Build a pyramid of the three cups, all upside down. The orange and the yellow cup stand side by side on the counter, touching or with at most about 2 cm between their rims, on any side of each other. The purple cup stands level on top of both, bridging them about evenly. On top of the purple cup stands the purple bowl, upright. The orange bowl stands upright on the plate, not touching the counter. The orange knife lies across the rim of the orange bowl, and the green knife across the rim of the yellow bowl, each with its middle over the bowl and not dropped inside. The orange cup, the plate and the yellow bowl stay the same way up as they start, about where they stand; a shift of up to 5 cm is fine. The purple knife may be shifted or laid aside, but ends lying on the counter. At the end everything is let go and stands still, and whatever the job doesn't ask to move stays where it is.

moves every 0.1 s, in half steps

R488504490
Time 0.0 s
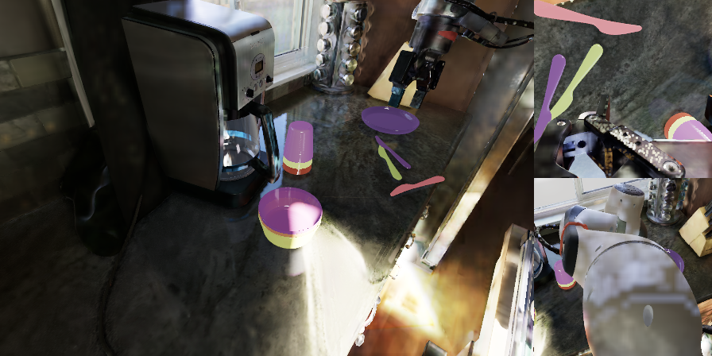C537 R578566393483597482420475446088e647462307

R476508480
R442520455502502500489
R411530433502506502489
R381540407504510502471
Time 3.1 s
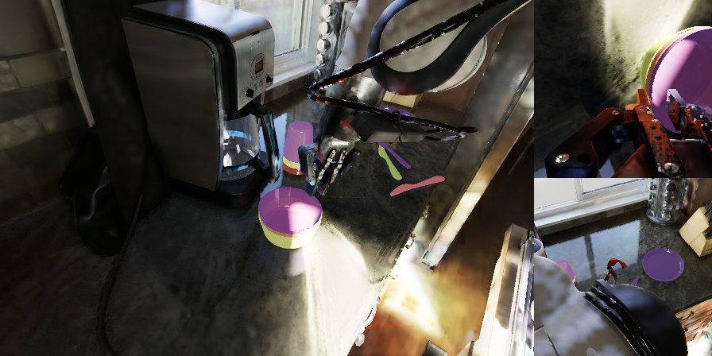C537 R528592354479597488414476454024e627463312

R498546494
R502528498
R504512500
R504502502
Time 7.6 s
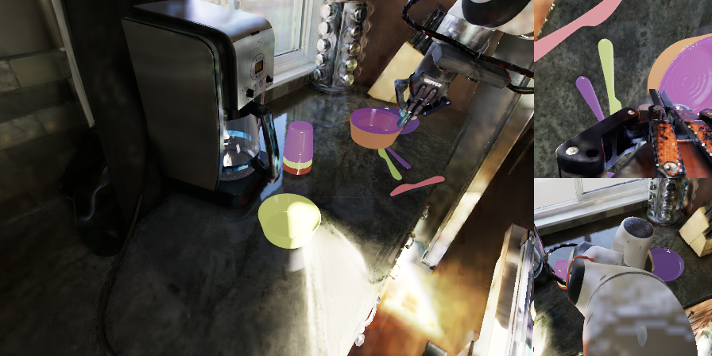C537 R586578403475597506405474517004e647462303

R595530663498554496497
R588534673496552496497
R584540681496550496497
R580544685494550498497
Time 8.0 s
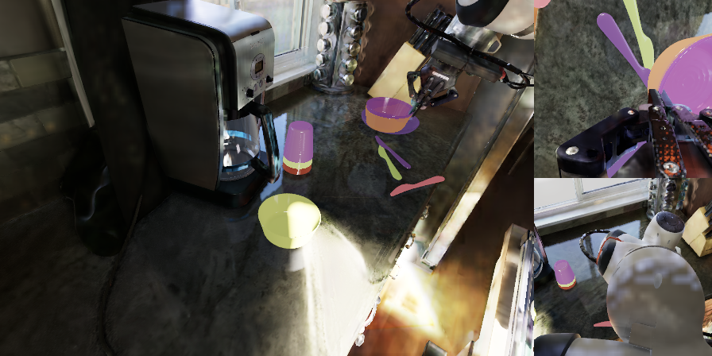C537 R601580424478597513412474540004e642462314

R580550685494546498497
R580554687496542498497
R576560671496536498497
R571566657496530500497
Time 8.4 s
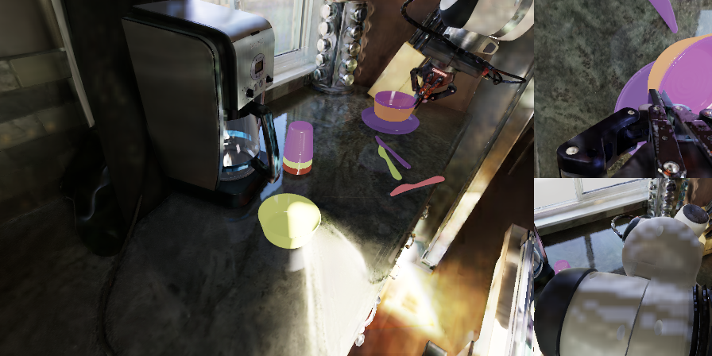C537 R615585447481597517422475558004e634466331

R553570620496520500497
R535570590496512500497
R515560558
R500550538
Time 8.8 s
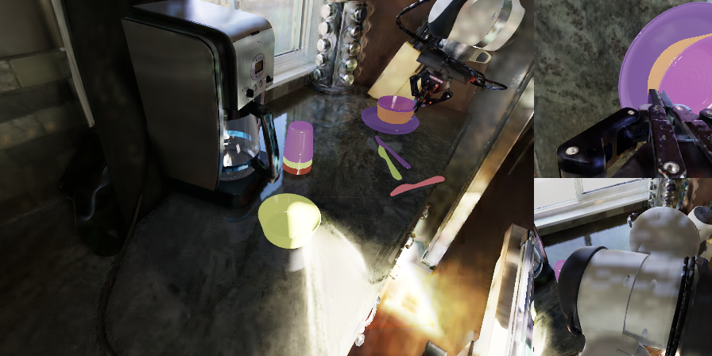C537 R622593458484597516427477565004e630471343

R494532528
R494520522
R492514520
R492512520
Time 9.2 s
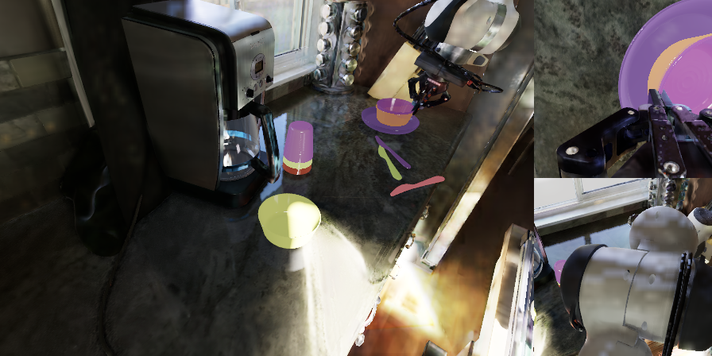C537 R622595459484597516427477565004e629473345

R492512518
R494514518
R494514516
R498512512
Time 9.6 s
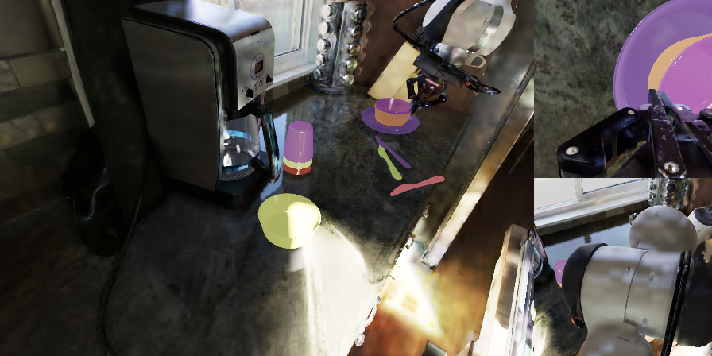C537 R621596460483597516427476564004e628474347

R498506506
hold
hold
R500496496
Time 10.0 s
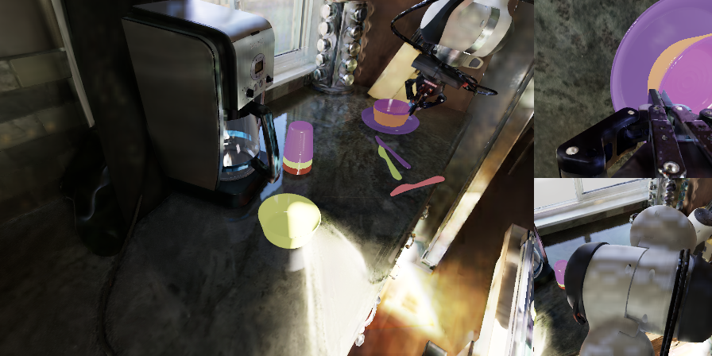C537 R621597461483597516427476564004e628474348

R500496496
R500496494
R498496494
R498496494
R498496494
R500496494
R500496494
R500496494500500502520
R500498494500500502520
R500498494500500500519
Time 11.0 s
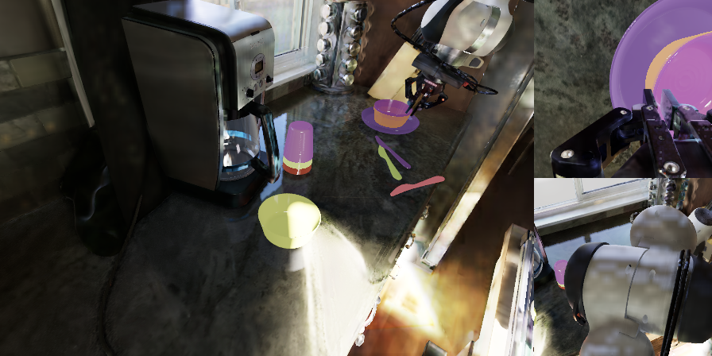C537 R621597462482597517427476564018e628474348

R500500494500498500510
R500502494
R500504494
R500504496
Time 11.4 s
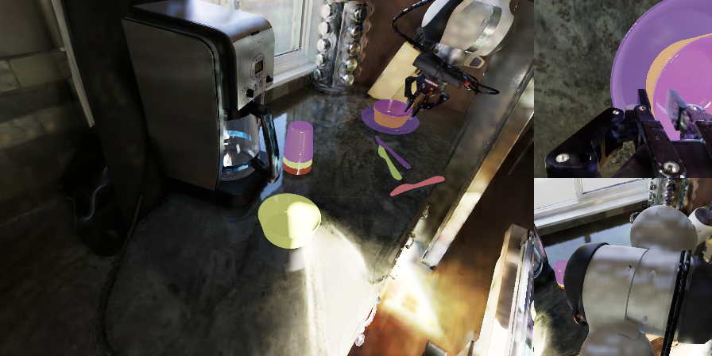C537 R621597461482597516427476564024e628474348

hold
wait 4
R504484500
R508470498
R502458480500496498500
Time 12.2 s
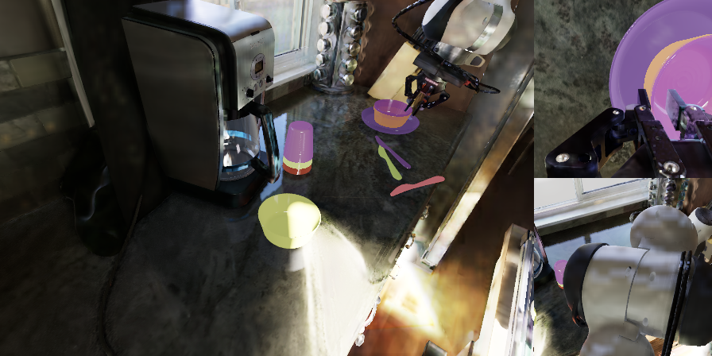C537 R620595461482597517426475563024e629473346

R496452462496492496500
R473466422492480492500
R449480390490470488500
R423500361490456484500
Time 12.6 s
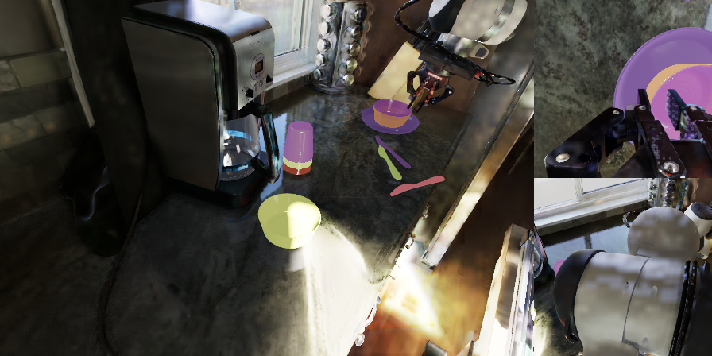C537 R616590452483598512418479554024e631469339

R407514341488444480500
R400520331490438476505
R402522331492434474505
R413524343494442478505
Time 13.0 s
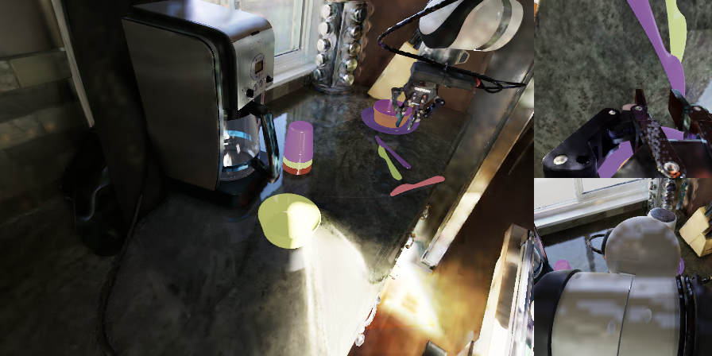C537 R600594428492600502403492524029e632465329

R423524357496450480500
R445522388500466486500
R459520418502480488500
R478518454504492494500
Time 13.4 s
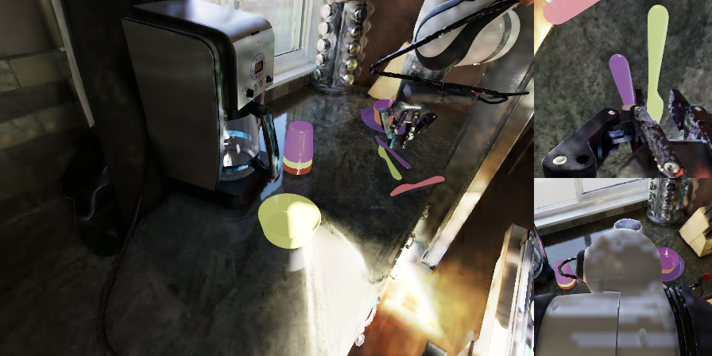C537 R590598410499600499400499503029e632463323

R488518478
R496514496
R498508504504504498500
R496504508504504498500
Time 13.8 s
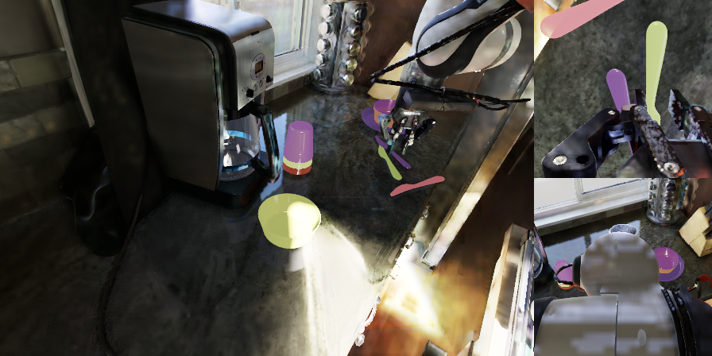C537 R590600407499600499400499502029e633463322

R496502510504504498500
R496502510504504498500
R496502510504504498500
R496502508
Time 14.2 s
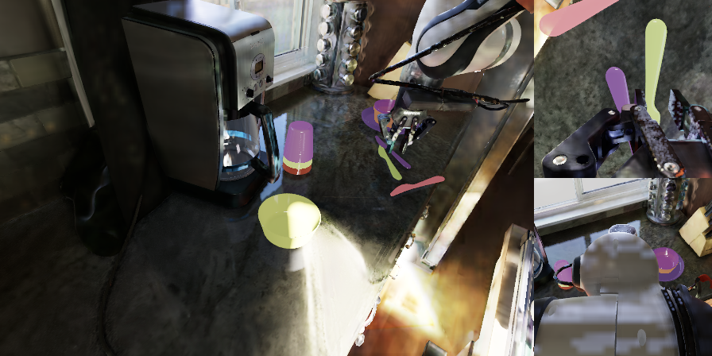C537 R589599407500600500400500502029e633463322

R498502506
R500504504
R502504504
R502504504
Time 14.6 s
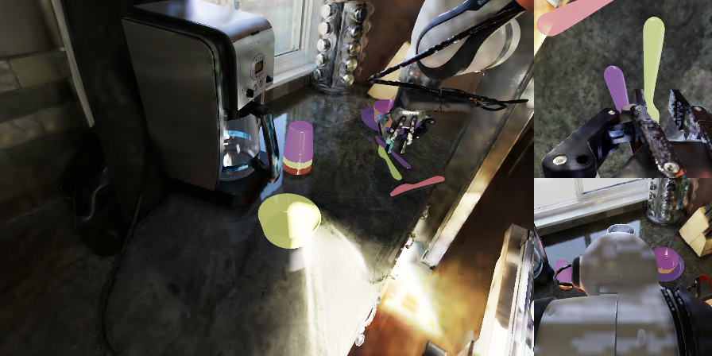C537 R589599408500600501400500503029e633463322

R500504504
hold
hold
hold
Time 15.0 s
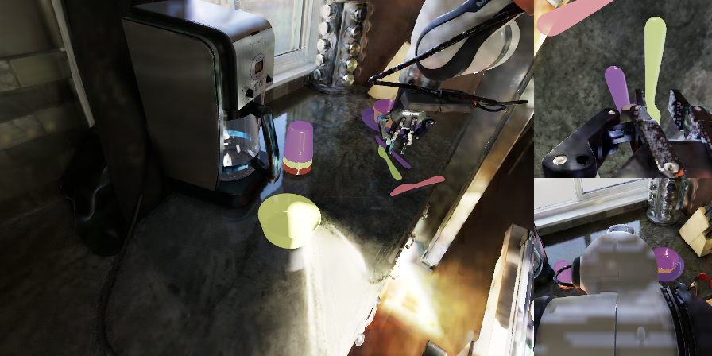C537 R589600408500600501400500504029e632463322

hold
hold
hold
hold
hold
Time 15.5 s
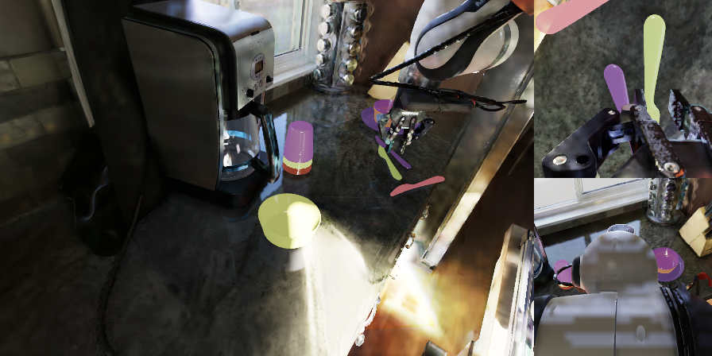C537 R589600408500600501400500504029e632464323

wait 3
R502512498
R502524498
R502540498
R500552500
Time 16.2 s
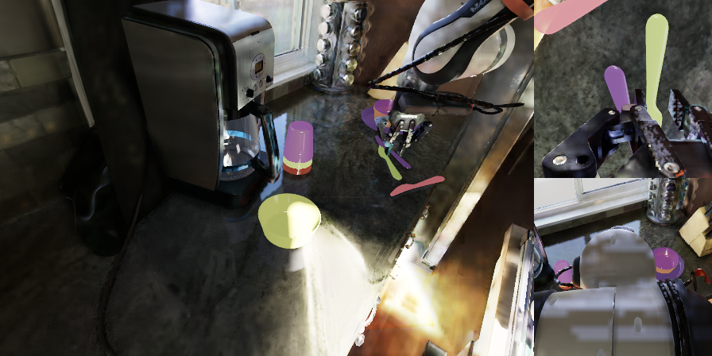C537 R589603408501600501400501504029e630464324

R500550498
R498542496
R496526494
R496512494
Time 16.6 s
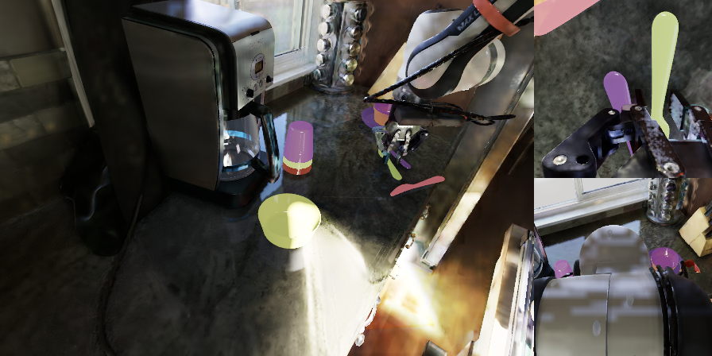C537 R590609409502600501400502504029e627466328

R496504496
R496500496
R498500494
R500500494
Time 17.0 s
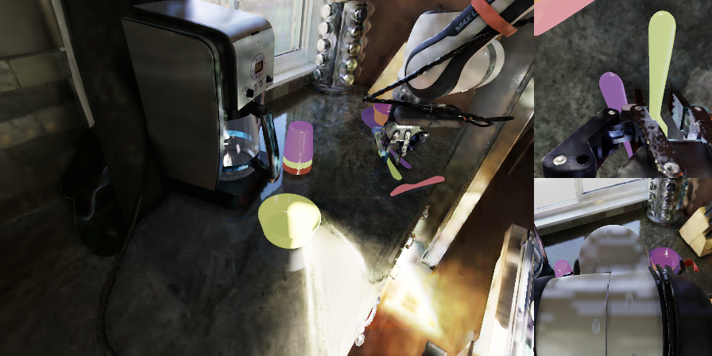C537 R589609409501600501400501504029e627466329

R500500494
R500500496
R500498496
R500496498
